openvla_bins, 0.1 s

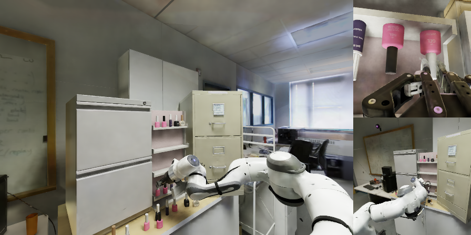R -119 440 909, -59 62 52, -67 -1 -74, 16. Camera 573, -1 -100 1

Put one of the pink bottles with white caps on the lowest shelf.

128 128 128 128 128 128 0
